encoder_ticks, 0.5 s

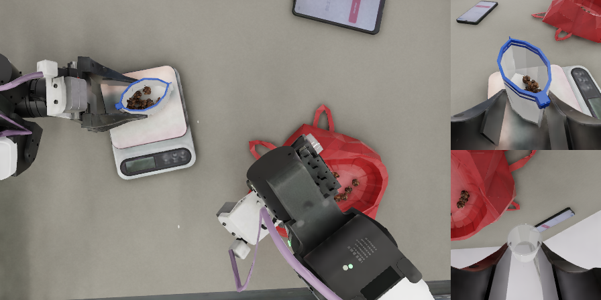R joints 37 87 65 -49 16 -95, 314 -168 130, 39 -3 -92, 71 64 28, 34. L joints -8 129 57 60 79 12, 396 86 57, 6 -100 -3, -100 -6 0, 49. Camera 302 0 706, 2 -9 -100, 2 -100 9
2473,3041,2783,1492,2235,968,34,1963,3510,2692,2735,2947,2184,49

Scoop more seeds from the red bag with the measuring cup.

2335,2989,2751,1341,2138,882,24,1963,3510,2692,2735,2947,2184,45
